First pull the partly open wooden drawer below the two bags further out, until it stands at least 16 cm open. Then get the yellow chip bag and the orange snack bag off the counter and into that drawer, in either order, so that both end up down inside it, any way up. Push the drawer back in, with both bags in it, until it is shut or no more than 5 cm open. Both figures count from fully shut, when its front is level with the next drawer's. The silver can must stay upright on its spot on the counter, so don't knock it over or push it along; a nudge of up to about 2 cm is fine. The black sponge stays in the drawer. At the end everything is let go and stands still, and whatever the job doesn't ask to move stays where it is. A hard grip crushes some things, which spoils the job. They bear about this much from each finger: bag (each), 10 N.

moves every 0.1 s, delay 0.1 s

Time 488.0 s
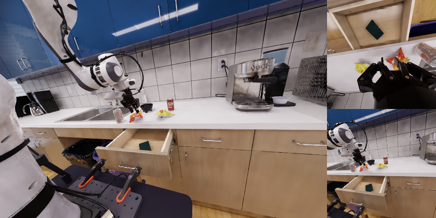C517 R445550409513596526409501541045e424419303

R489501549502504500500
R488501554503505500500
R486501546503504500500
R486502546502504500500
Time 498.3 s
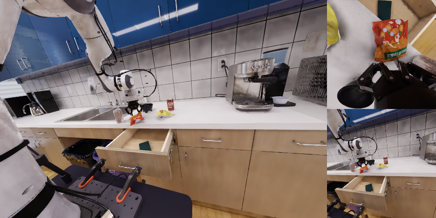C517 R436569431499600499407499464045e434436333

R501494491
R501496493
R500498496
hold
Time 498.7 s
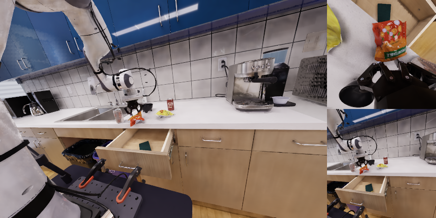C517 R437567428500600499407499464045e434434332

hold
R500502502
R500501503
R500501503
R500501503
R500501503
R500501503
R500501503
R500501503
R500501503
R500501503
R500502502
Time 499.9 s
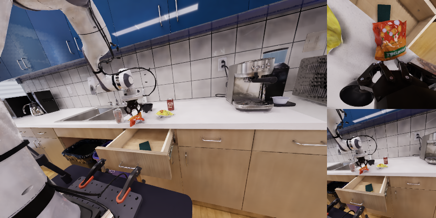C517 R437567428500600500407500464045e434434331

R500502501
R500502500
hold
hold
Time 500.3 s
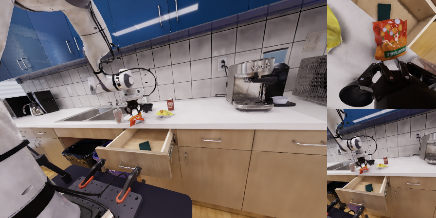C517 R437567428499600500407499464045e434434331

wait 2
R500486502502499496500
R500472505505498492500
R501456504508496486500
R502443501511496480500
R502444488513496476500
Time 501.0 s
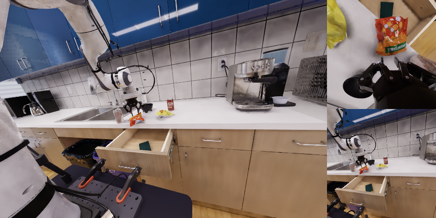C517 R436560432507600505409508460045e431431328

R501451476515497474500
R500465461515497474508
R499476452516496476508
R499484446516496477512
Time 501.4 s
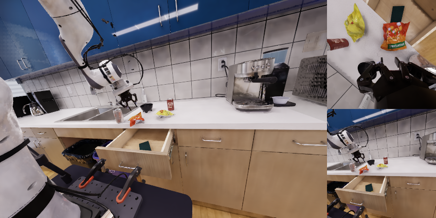C517 R436548428532593519417537459053e424425318

R498488443516496478506
R497488442516496478510
R496488443516495479505
R497489445516496478511
